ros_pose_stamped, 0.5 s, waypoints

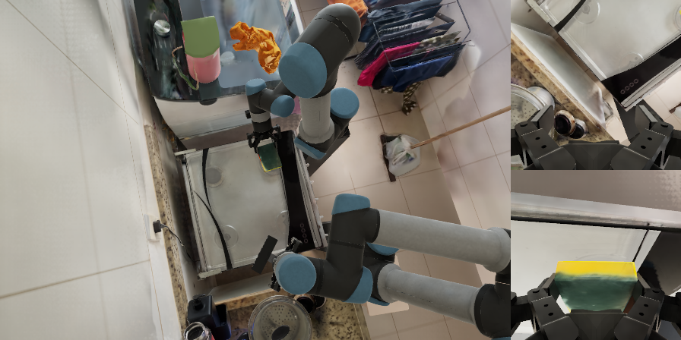R 267 -199 -48, -2 62 -79, -100 -9 -4, 72. L 335 226 313, 0 0 -100, -66 -75 0, 85. Camera 396 131 1273, -5 -19 -98, -97 23 0
right_pose: {position: {x: 0.2675, y: -0.1992, z: -0.0483}, orientation: {x: -0.700, y: 0.634, z: 0.228, w: 0.235}}
right_gripper: {position: 0.0720}
left_pose: {position: {x: 0.3353, y: 0.2263, z: 0.3126}, orientation: {x: 0.936, y: -0.353, z: 0.001, w: 0.001}}
left_gripper: {position: 0.0850}

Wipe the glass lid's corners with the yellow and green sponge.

right_pose: {position: {x: 0.2477, y: -0.1890, z: -0.0492}, orientation: {x: -0.728, y: 0.604, z: 0.237, w: 0.224}}
right_gripper: {position: 0.0322}
